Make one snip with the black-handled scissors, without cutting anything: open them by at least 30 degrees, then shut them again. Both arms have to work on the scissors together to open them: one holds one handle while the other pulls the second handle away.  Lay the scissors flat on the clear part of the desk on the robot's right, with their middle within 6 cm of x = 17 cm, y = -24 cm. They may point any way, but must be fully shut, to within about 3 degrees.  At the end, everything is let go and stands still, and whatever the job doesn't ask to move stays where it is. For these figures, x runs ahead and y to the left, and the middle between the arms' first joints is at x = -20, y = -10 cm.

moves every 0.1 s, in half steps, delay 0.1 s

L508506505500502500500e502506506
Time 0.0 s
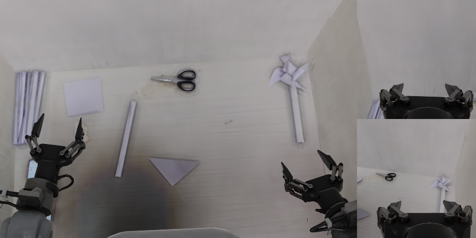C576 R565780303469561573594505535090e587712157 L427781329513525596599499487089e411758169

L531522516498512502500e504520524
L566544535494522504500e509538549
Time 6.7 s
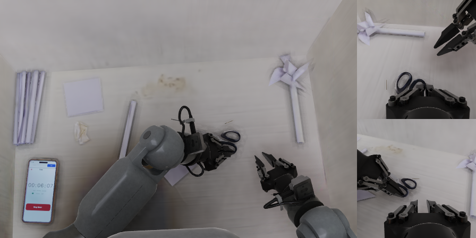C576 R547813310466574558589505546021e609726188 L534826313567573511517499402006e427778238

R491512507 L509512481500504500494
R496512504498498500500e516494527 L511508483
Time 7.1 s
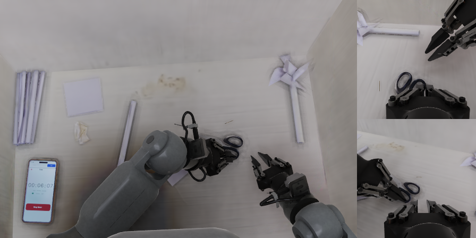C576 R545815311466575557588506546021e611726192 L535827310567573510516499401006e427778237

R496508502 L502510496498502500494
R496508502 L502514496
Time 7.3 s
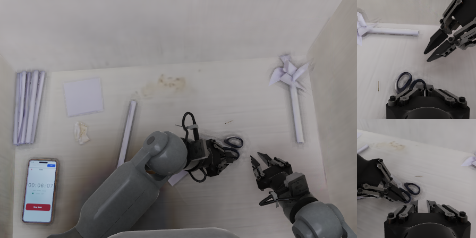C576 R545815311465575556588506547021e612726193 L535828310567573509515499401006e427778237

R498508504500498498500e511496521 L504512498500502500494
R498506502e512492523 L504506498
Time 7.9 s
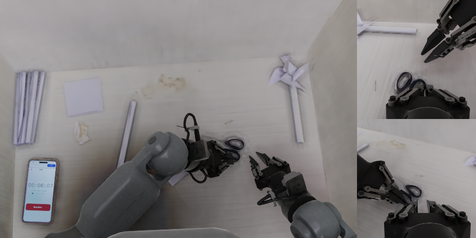C576 R544817311466575556588505547021e614726196 L536830310568573509514499401006e426778238

hold
R495506510
R491510517
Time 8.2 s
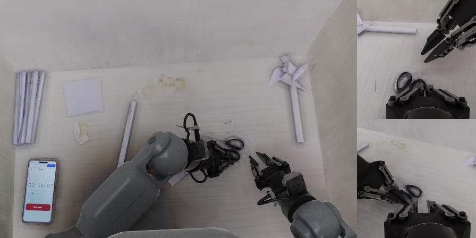C576 R544817312465575556588505548021e614727197 L536830310567573509514499401006e426778238

R484520531
R479528539
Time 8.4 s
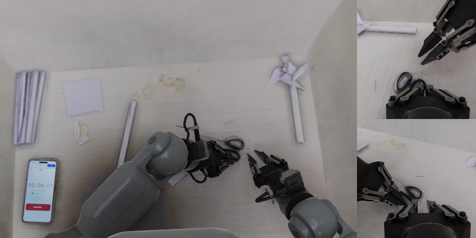C576 R543819314465576555588505548021e613730199 L536830310567573509514499401006e426778238

R481530541
R483528537
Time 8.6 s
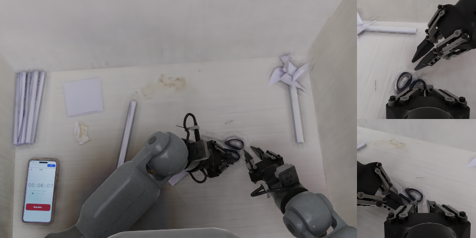C576 R541822318466576556588505547021e611735201 L536830310567573509514499401006e426778238

R486526527e468552504
R489522521e466548496
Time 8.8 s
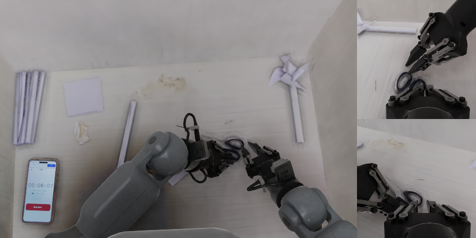C576 R540825321466576556588504548021e609739202 L536830310567573509515499401006e426778238

R491516513 Le489498507
R493510510 Le489498509
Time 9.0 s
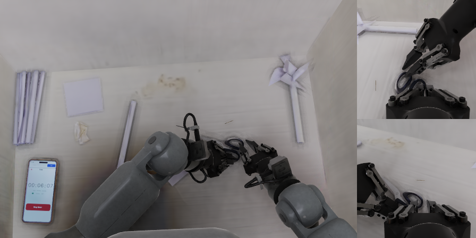C576 R539827322466575556588505547021e606743202 L536830310568573509515498401006e426778239

R496506504498500500479
R500502500498500500479e488510493
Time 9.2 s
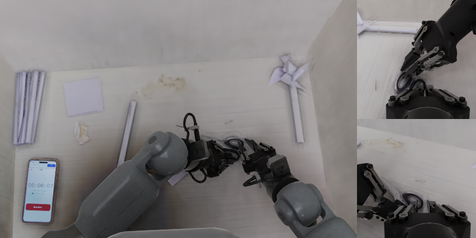C576 R539827323466576556588505547013e605744202 L536830310567573509515499401006e425778239

R500500500500500500488e491508491
R502500500500502500494
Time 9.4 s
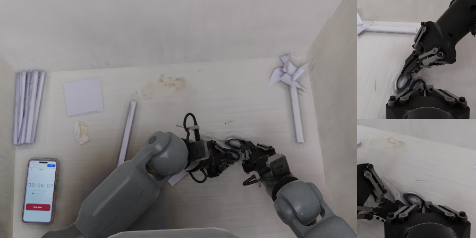C576 R538827323465576555588505548007e605744202 L536830310567573509514499401006e425778239

R502500500500502500494
R500500498500500500494
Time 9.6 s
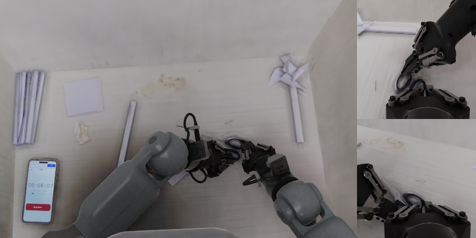C576 R538827323466576556588505547007e605745202 L536830310568573509515499401006e425778239

L494502496500512500494
L490500493500522500494
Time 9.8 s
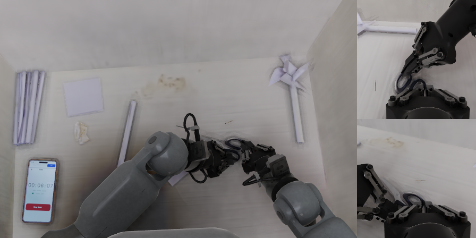C576 R538828322466576556588505547007e605745201 L536830309568573507511499401006e424777241

L486500493500530500494
Re485512487 L485500491500534500494
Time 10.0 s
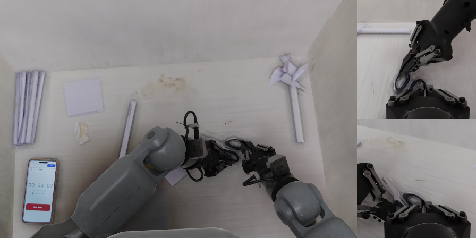C576 R538827322466576556588505547007e604745201 L535830308568573499501498400006e422776245

Re483514485 L482500493500536500494
L480500495500536500494
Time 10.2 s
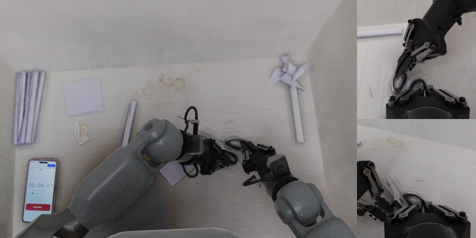C576 R538827323466576556588505547007e603746200 L533830306568573490487498401006e420774250

L488500497500522500494
L490500499500518500494e485480543
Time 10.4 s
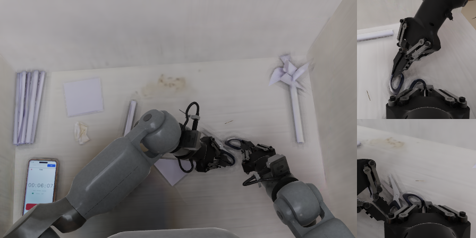C576 R538827323466575556588505547007e603746200 L532830306567573484478498402006e419772255

L488502497500522500494e485476549
L486500499502524502494
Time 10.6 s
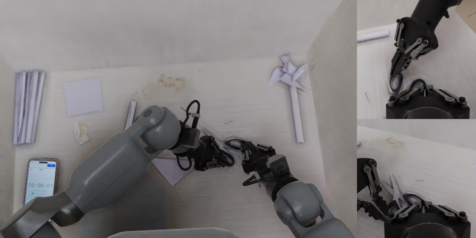C576 R538827323466576556588505547007e603746200 L531830305565573478471498404006e418770259

Re487510489 L488500499502522502494
Re485512489 L488502499500522500494
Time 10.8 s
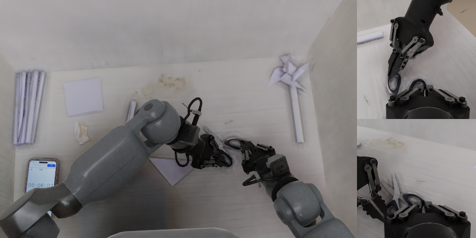C576 R538827323465576556588505548007e602747199 L529830305563573474463498407006e418769263

L488502501500522500494e492468552
L492500501500514500494e487470547
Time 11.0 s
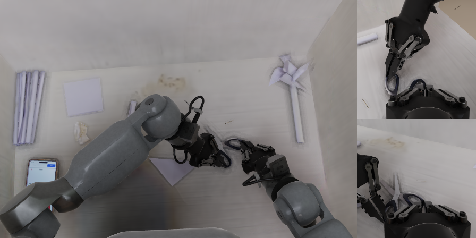C576 R538827322466576556588505547007e601747198 L528830304561573468456498410006e417766267

L496500504502506502494
hold
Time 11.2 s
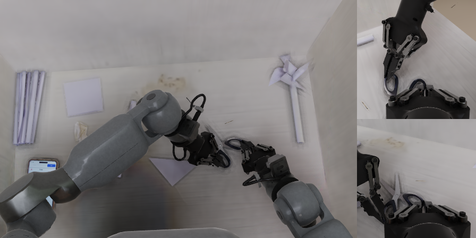C576 R538827323465576556588505547007e601747198 L528830304560573467453498412006e416764270

hold
hold
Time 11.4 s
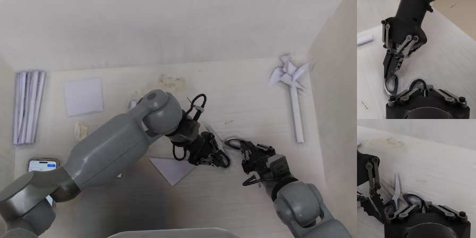C576 R538827323465576556588505547007e601748198 L528830304560573467453498412006e416764270

hold
hold
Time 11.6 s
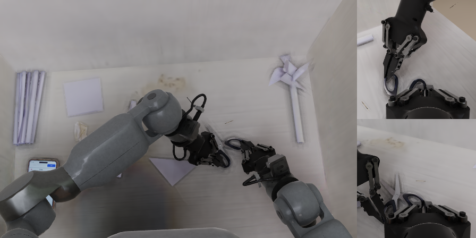C576 R538827323466576556588505547007e601748198 L528830304560573467453498412006e416764270

L506500504500490500494
L510500505500478500494
R498502498 L514502505500468498494
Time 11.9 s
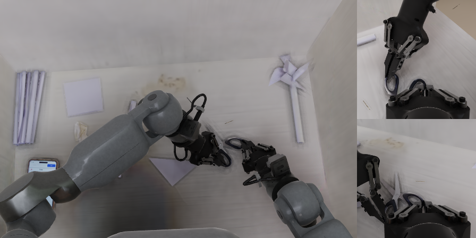C576 R539827323466575556588505547007e601748198 L529830305562573472460498408006e416765268

R498504498 L516502505500462498494
R498504498 L516502507500462500494e487520455
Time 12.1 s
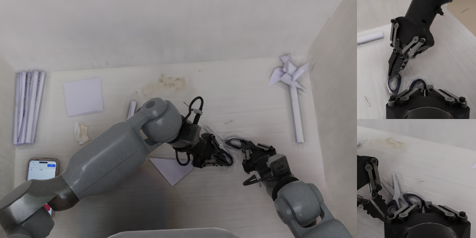C576 R539827323466576556588505547007e601748198 L531830306566573480473498404006e415768263

L516502507500462500494e493520455
R498502502e490508493 L513502509500462500495
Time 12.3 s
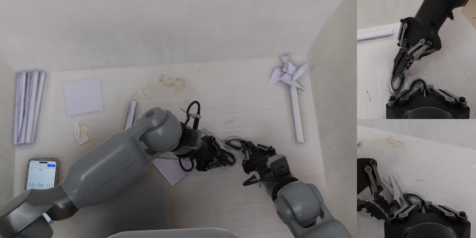C576 R539828323466576556588505547007e600748198 L533830307567573490486498401006e414770259

R498502500e488508493 L511502509500466500495
R502500502 L510500507500476498494
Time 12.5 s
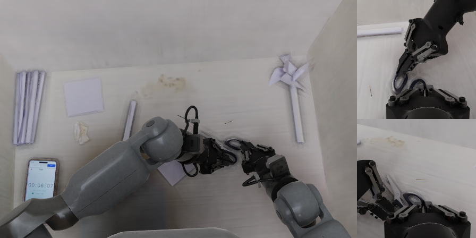C576 R538828322465576555588505547007e600748198 L534831308568573498499498400006e415772254

R502500502 L510500507500480498495
L508500507500478500494
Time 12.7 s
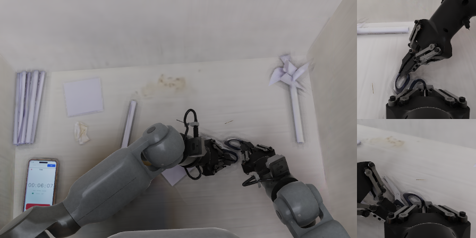C576 R538828322465576555588505547007e599749197 L535831309568573503506498400006e416774251

R502502502 L510500507500478500495
L506500504500484498495
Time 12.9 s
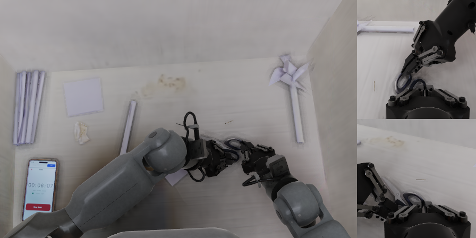C576 R538828322465576555588505547007e599749197 L536831310567573509514499401006e418775247

L506502504500486498495
R500502502 L504502506498484500495e561524424
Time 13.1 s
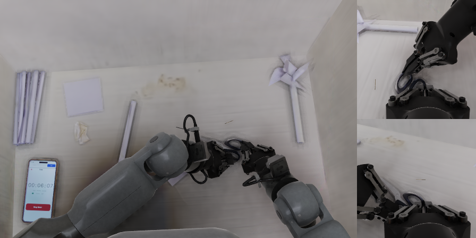C576 R538828323466576556588505547007e599749197 L536831310567573512518500402006e422777242

Re490508495 L502500504498488500495e544516447
Re490506495 L500498504498494498494
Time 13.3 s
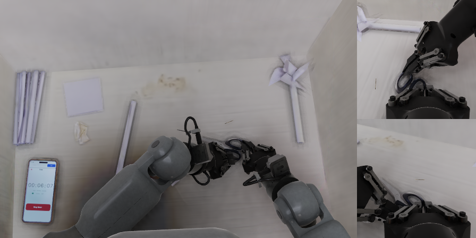C576 R539828323466576556588505547007e599749197 L537832310566574514522499402006e426778237

hold
hold
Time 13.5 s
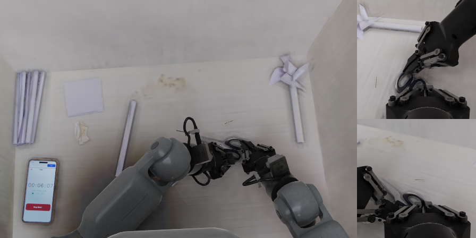C576 R539828323466576556588505547007e598750197 L537831310566573514522499403006e427779236

hold
R500500498500500500514 L500498502500500498514
